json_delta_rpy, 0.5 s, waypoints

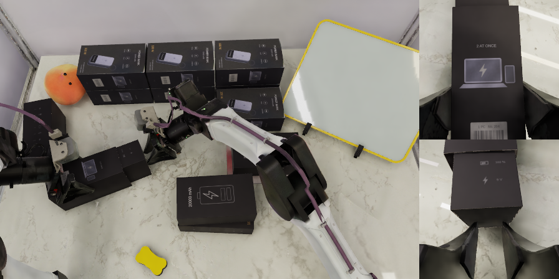R 358 166 53, -34 86 -38, 93 36 -2, 29. L 291 309 83, 30 -77 -56, -92 -38 2, 75. Camera -14 -11 850, 46 2 -89, 1 -100 -2

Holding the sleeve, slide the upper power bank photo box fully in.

{"right": {"position": {"x": -8.7, "y": 9.4, "z": -5.2}, "rotation": {"roll": 2.4, "pitch": 0.9, "yaw": 1.7}}, "left": {"position": {"x": -1.8, "y": 0.6, "z": -2.2}, "rotation": {"roll": 1.9, "pitch": 1.2, "yaw": -0.1}, "grip": 0.85}}
